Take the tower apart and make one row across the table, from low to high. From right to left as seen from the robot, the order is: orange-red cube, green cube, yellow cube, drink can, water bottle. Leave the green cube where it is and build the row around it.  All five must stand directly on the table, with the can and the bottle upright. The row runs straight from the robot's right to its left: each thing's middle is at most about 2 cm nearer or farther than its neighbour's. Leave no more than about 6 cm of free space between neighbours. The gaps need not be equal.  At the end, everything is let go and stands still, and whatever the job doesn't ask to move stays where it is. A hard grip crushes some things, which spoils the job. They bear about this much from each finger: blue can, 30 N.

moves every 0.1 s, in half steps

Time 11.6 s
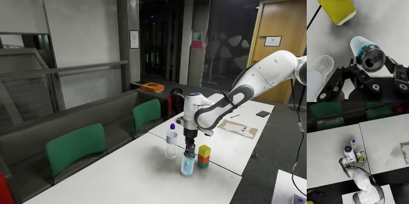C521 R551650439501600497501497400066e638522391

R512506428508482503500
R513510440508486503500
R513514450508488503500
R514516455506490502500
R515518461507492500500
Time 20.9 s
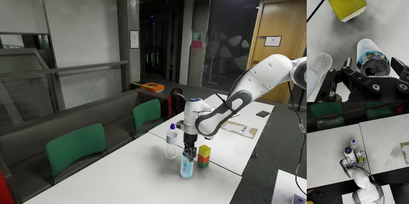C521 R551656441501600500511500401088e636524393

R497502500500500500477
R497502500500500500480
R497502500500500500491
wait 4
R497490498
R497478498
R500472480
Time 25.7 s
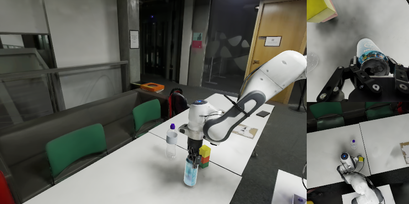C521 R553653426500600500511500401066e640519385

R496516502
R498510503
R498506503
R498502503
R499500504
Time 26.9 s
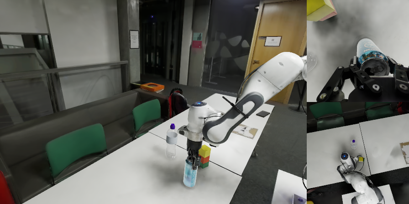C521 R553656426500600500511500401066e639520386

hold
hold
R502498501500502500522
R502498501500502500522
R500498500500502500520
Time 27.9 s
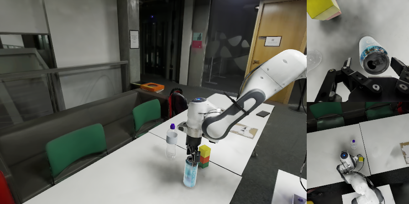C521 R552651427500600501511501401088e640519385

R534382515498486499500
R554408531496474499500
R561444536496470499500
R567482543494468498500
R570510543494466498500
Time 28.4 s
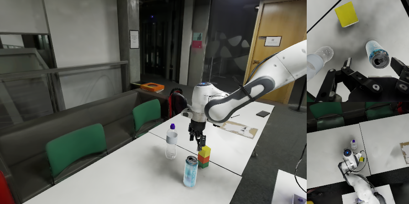C521 R557634436500600503521503402088e649515380

R570524540494466498500
R570528543493466500500
R565530544494466501500
R556528542495466504500
R538524529496474505500
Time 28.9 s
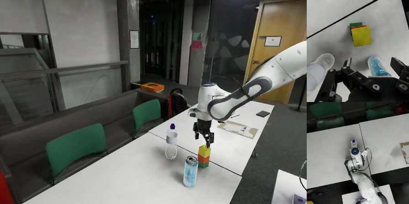C521 R571639448503600502541500409088e650515383

R530522523496478505500
R525520517496482505500
R524518515496484505500
R520516513496486505500
R517514510498486506500
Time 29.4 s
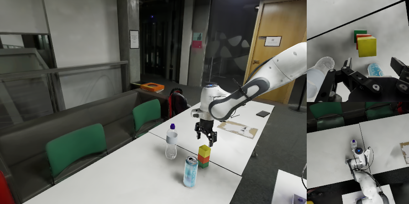C521 R575641453503600501548500412088e651516385

R514514508498488506500
R514512505498490506500
R514512505496490505500
R512512504496490505500
R510512503496490505500
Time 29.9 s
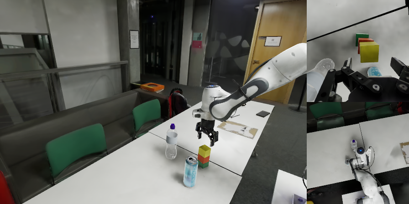C521 R578643457503600501552500414088e651516386

R506510499498492506500
R504506495498494506500
R500504493498496506500
R502504491496496505500
R502504491496496505500
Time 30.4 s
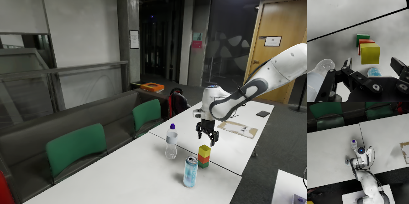C521 R579643457502600501553500415088e651516387

R502504491496496505500
R502504491
R502502494
R501500496
R502498497
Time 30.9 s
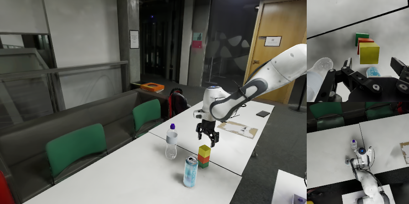C521 R579644456500600500554499416088e651516387

R501496498
R501496498
R501496498
R501496498
R501496498
hold
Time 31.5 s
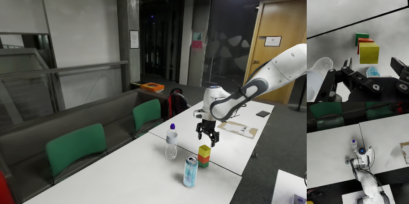C521 R579644456500600500554500416088e651516387

hold
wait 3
R500524500
R500542500
R499556502
R496550502
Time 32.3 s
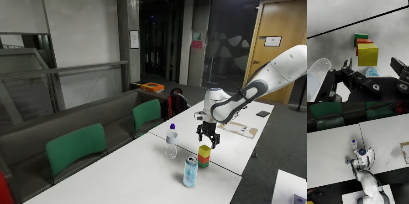C521 R580648455500600500554500416088e650516387

R494548505
R492542507
R493540510
R493536510
R494534508
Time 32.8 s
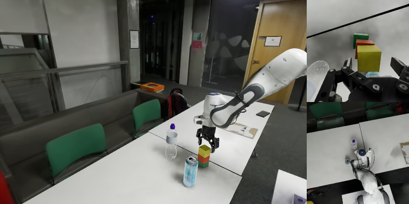C521 R580653455500600499554499416088e648518390

R494532508
R496532509
R496532509
R496526509
R496522509
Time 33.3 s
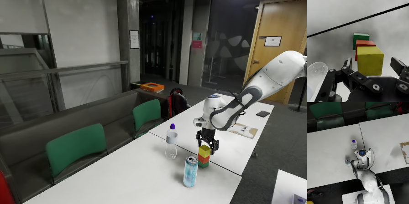C521 R579657455499600499554499416088e647519392

R496516509
R496512509
R496512509
R496512509
R496512509
R497508508
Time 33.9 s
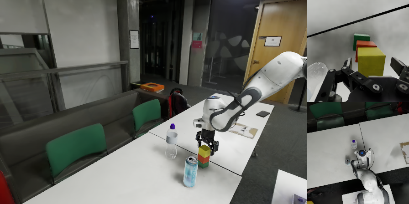C521 R579658455500600499555500416088e646519393

R497504508
R495500506
R495498506
R496498505
hold
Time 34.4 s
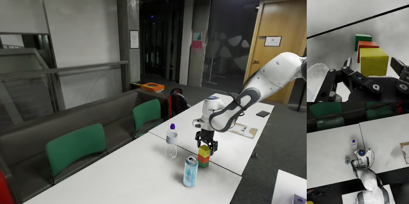C521 R579659457500600500554500416088e646520394

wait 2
R502500497
R501498496
R501498496
R502498497
R502498497
R502498497
R502498497500500500460
R502498497500500500460
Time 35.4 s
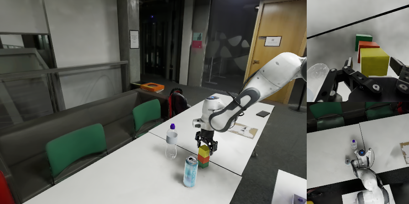C521 R579659457500600500554500416080e645520394

R502498497500500500460
R502498497500500500460
R502498497500500500460
R502498497500500500460
R496476489500498500460
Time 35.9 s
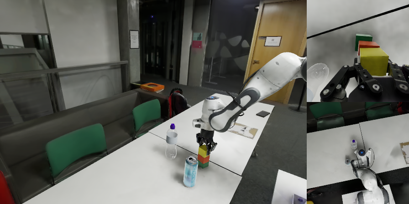C521 R579659456500600500554500416050e646520393

R488454483500498500460
R459432454500488500460
R433416429502480501490
R430458427500476503490
R438506436499476502490
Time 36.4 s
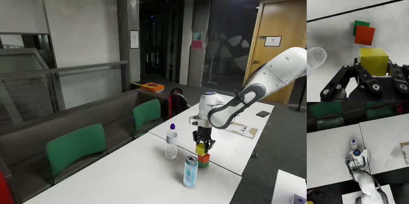C521 R571650449500600501561500421050e647517388

R458546453499480502490
R477578478498480499490
R485598494500480503490
R488606503499478504490
R488588506501480506490
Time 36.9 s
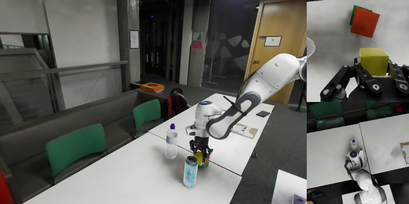C521 R568662442503600500570498429050e641521392

R488576506501482506490
R487562510501486506490
R488554513502486507490
R486546515502488507490
R485542514502488507490
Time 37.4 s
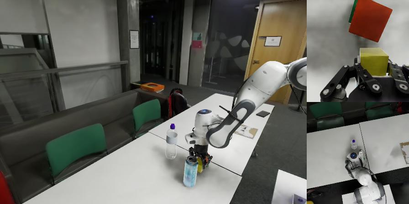C521 R568673441503600500574498433050e636526397

R483536512501490506490
R483530512501490506490
R482528514501492506490
R482528514502492507490
R483528512502492507490
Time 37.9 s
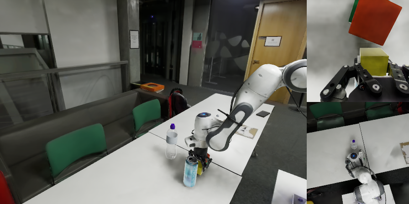C521 R568677441503600499576497435050e635528399

R483524512502492507490
R483518510502492507490
R482512511501492506490
R482508511501494506490
R482508511501494506490
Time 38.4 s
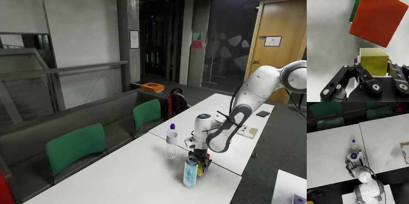C521 R568678442503600500576498436050e634529400

R484508511501494506490
R487508508501496506490
R491506506
R496504502
hold
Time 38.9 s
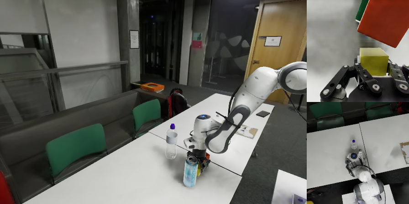C521 R566680443501600500578500437050e633530401

hold
hold
hold
hold
hold
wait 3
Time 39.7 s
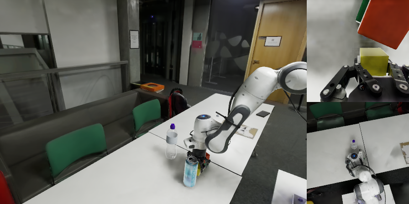C521 R566680443500600500578500437050e633530402

hold
R500504497
R500510497
R500516497
R500516497
R501522498
R501524498
R500522500
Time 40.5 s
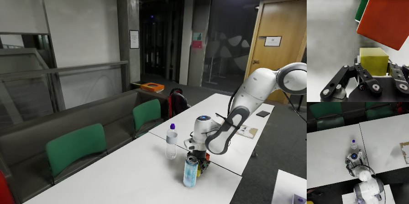C521 R566682443500600500578500437050e632531402

R500516500
R500512503
R499508504
R499506504
R499506504
R499506504
R499506504
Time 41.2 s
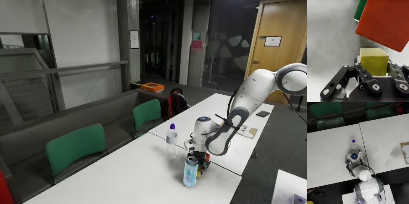C521 R566683442500600499578500437050e632532403

R499504504
hold
hold
hold
hold
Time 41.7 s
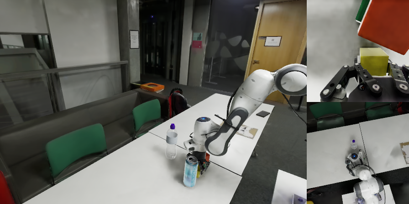C521 R566683443500600500578500437050e631532403

hold
hold
R500500497500502500538
R500500497500502500538
R501498498500502500538
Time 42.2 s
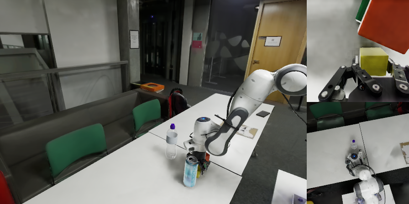C521 R566683443500600500578500437058e631532403

R501498498500500500530
R501468498500500500520
R503438500500500500510
R508402503500508500500
R516376502498516499500
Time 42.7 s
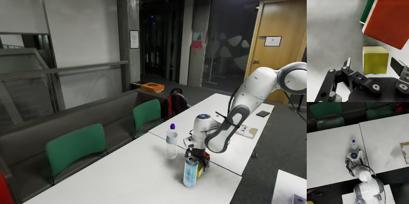C521 R565679445499600502578502437088e633530402

R530370507497528498500
R544374511494538498500
R558402519494540498500
R566430522494538498500
R564454518494532498500
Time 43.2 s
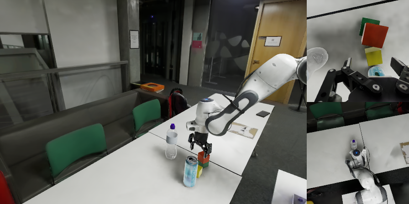C521 R569658453499600503561503421088e642521394

R554472508492524497500
R546486502492520497500
R540492500494516498500
R538496499494514498500
R536496499494512498500
